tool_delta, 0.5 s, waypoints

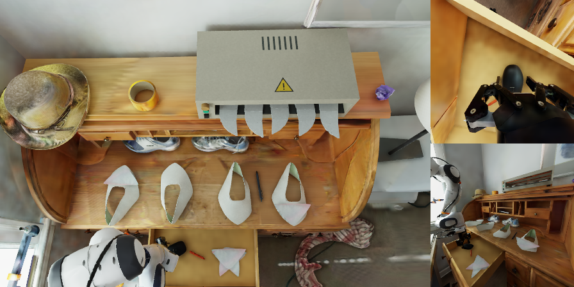R -235 1402 -8, 13 99 5, -39 1 92, 74. Camera 1435, -2 94 34, 100 2 0

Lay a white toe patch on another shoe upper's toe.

R470469466502502517493
